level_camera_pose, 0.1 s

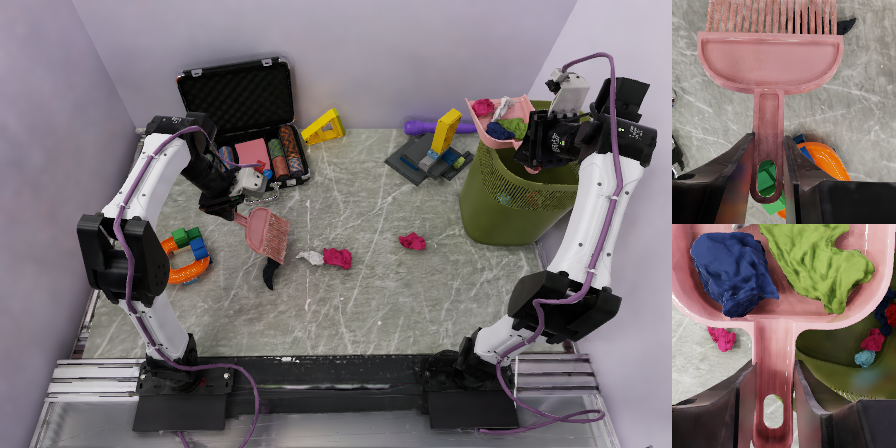R 387 602 538, -21 65 73, 97 8 21, 26. L -211 767 498, 49 87 -5, -8 -1 -100, 21. Camera 947, 2 85 52, 100 -3 0
R597651385479565573597508521026 L447692374549587495492499400021

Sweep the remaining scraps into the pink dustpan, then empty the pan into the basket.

R603646390490559580599501512000 L447692374549587495492498400000
